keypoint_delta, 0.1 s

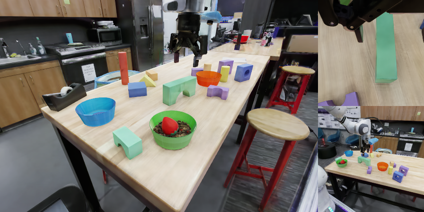R 96 145 576, -3 100 -2, -66 0 75, 89. Camera 276, -1 48 88, 100 2 0

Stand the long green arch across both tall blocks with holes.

R491509489503499507510500501
